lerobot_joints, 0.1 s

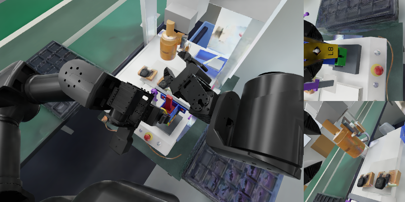R joints 54 -138 -80 -129 76 -43 42, 479 6 332, 79 43 -44, -61 49 -62, 46. L joints 103 137 113 -127 -25 -30 -82, 360 10 189, 33 -33 -88, 36 91 -21, 33. Camera 160 -9 711, 42 12 -90, 26 -96 0
{"right_j1.pos": 54.4, "right_j2.pos": -138.2, "right_j3.pos": -80.5, "right_j4.pos": -129.2, "right_j5.pos": 75.8, "right_j6.pos": -42.7, "right_j7.pos": 41.9, "right_grip.pos": 49, "left_j1.pos": 103.4, "left_j2.pos": 137.1, "left_j3.pos": 113.0, "left_j4.pos": -127.4, "left_j5.pos": -24.9, "left_j6.pos": -29.6, "left_j7.pos": -81.9, "left_grip.pos": 35}

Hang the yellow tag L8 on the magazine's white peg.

{"right_j1.pos": 54.4, "right_j2.pos": -138.2, "right_j3.pos": -80.5, "right_j4.pos": -129.2, "right_j5.pos": 75.8, "right_j6.pos": -42.7, "right_j7.pos": 41.9, "right_grip.pos": 51, "left_j1.pos": 103.3, "left_j2.pos": 137.0, "left_j3.pos": 112.9, "left_j4.pos": -127.4, "left_j5.pos": -25.0, "left_j6.pos": -29.5, "left_j7.pos": -81.9, "left_grip.pos": 26}
